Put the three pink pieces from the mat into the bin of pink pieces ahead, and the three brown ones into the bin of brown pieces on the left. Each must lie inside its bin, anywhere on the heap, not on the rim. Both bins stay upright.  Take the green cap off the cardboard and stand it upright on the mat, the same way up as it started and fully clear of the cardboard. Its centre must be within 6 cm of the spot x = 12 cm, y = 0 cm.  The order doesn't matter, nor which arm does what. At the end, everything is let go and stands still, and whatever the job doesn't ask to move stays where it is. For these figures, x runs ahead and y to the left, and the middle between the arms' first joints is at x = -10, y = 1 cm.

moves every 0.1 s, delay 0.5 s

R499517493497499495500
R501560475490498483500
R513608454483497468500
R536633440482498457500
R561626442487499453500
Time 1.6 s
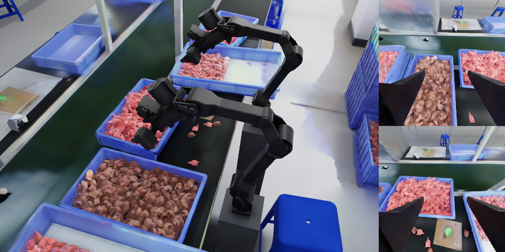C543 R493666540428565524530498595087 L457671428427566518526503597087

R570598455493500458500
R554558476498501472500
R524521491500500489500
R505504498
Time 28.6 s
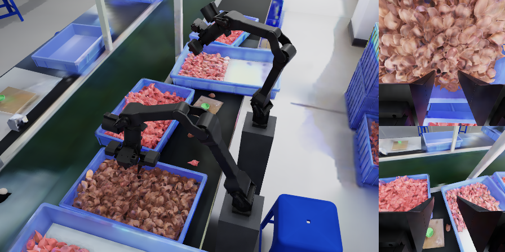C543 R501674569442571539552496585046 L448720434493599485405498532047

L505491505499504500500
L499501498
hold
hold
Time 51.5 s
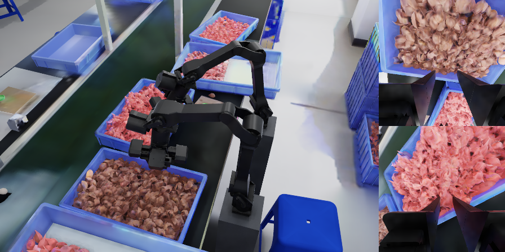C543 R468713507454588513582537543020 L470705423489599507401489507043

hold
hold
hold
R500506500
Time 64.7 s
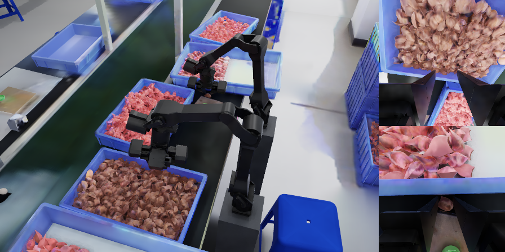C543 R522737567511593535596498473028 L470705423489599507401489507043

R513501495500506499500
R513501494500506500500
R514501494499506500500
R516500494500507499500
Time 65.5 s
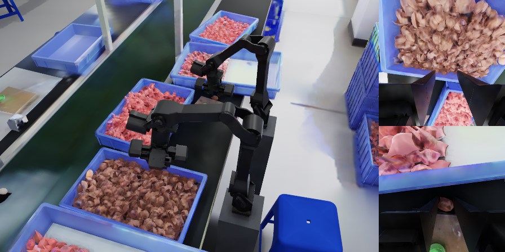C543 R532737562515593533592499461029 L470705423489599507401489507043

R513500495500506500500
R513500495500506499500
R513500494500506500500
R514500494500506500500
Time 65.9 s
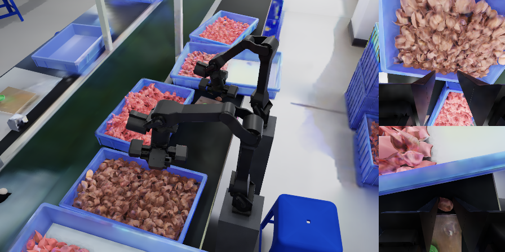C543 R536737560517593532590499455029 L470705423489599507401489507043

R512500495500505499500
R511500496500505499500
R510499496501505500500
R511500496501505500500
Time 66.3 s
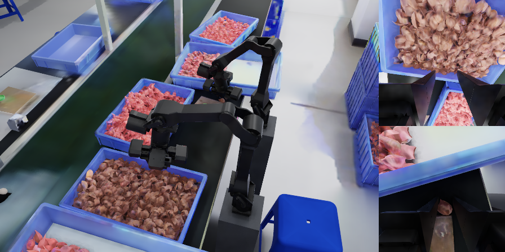C543 R542738557520593530585498448029 L470705423489599507401489507043

R510500496500505499500
R508500497500504500500
R507500497
R504499499500501500516
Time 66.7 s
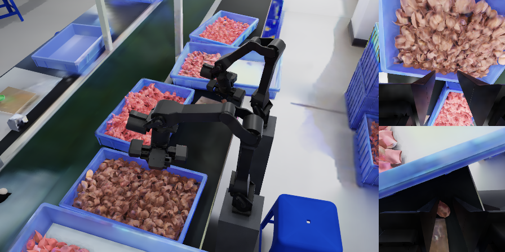C543 R546738555523593528581498442029 L470705423489599507401489507043

R502499499500501499516
R499500501501501500508
R500500500500500500500
R500500500500500500500
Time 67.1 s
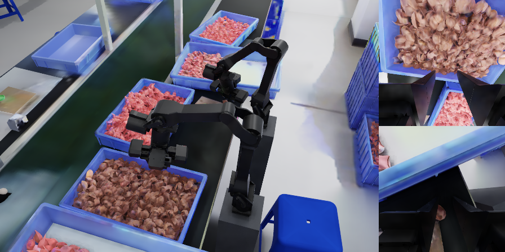C543 R550738553525593527578498437029 L470705423489599507401489507043

hold
R500499500
hold
R499490501
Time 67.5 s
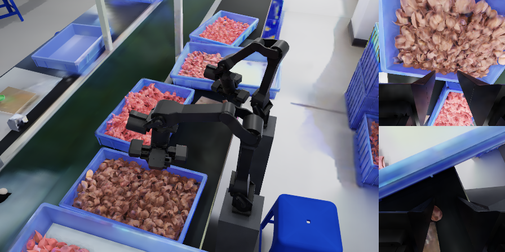C543 R551737553526593526577496436042 L470705423489599507401489507043

R499480501
R497484501500493501508
R494493500499486501508
R492497500499482501500
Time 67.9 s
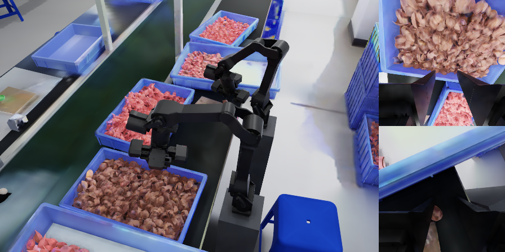C543 R551737552526593526577496436043 L470705423489599507401489507043

R492497499499483501500
R496499500499489501500
R495498501499490501500
R495498500499489501500
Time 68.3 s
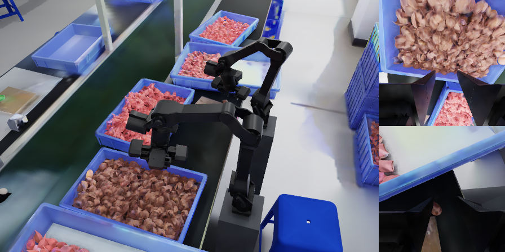C543 R550733552524594526580496440050 L470705423489599507401489507043

R495498500500489501500
R495498500500489500500
R495498500499489500500
R495498500499489501500
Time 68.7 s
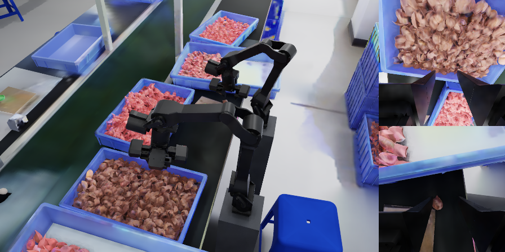C543 R548732552517595528591496458050 L470705423489599507401489507043

R496498500500493501500
R497499500500493500500
R496498500499491501500
R495498500499488501500
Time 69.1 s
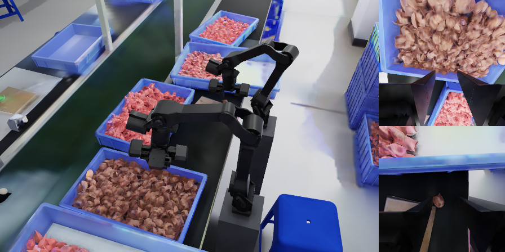C543 R546732552511595529597496475050 L470705423489599507401489507043

R497498500500492500500
R497499500500493500500
R496498501499491501500
R495498500499489501500
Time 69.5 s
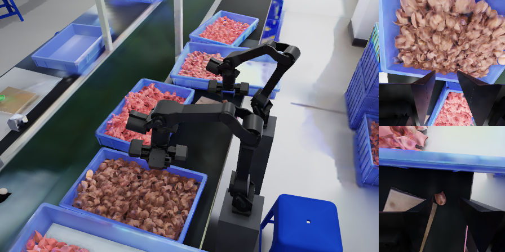C543 R545732551507596528599497484050 L470705423489599507401489507043

R496498500500492501500
hold
hold
hold
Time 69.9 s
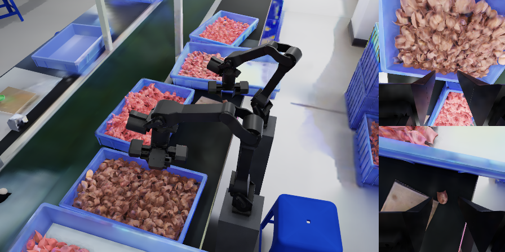C543 R543731551503596528600498497050 L470705423489599507401489507043

hold
L499499495500498500500
L496498481500493500500
L493495462500486500500
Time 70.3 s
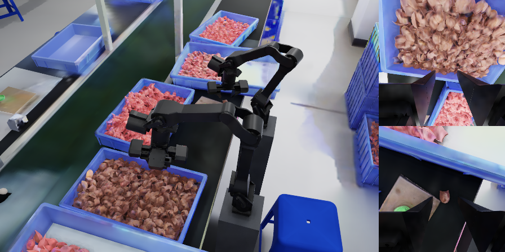C543 R542731551499596527600499506050 L470705423489599507401489507043

L492493446500480500500
L496492435500476500500
L502491431500475500500
L508491434500475500500
L512492442500478500500
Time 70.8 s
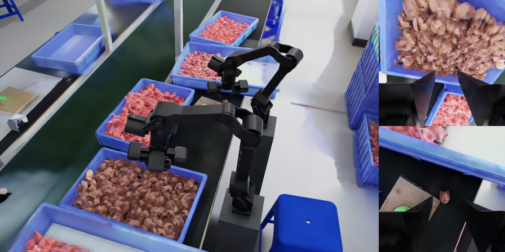C543 R542731551499596527600499506050 L468704416489599506401489497043

L513493454500482500500
L509496471500489500500
L503499489500496500500
hold
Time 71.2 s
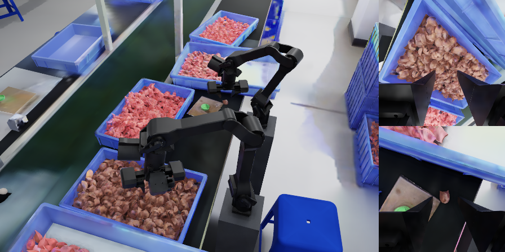C543 R542731551499596527600499506050 L468701390487599502407489464043

hold
hold
hold
R500503501499503499490
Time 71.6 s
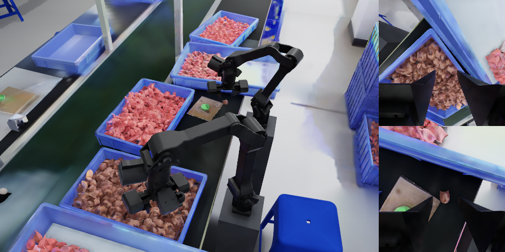C543 R542731551499596527600499506050 L471699377487599500415489449043

R501505503498505499490
R501506504498506500500
R500506503498505500500
R500505503499505500500
R500504502499505500500
R500504502499505500500
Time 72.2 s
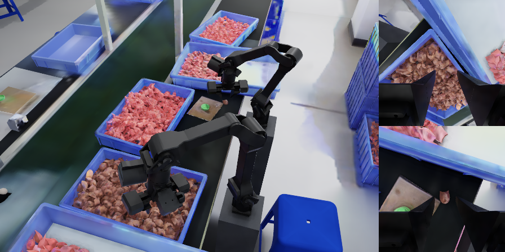C543 R542732552501597526600498502037 L471699377487599500415489449043

R500503501
R500503501
R500504500
R500505500
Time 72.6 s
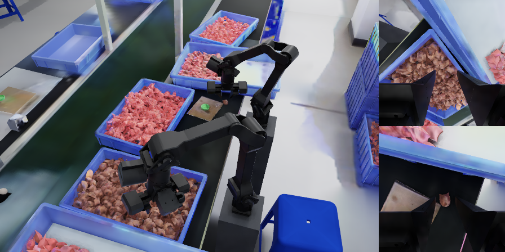C543 R542734553503597524600498496039 L471699377487599500415489449043

R501505499
R501505499
R500506499
R500506499
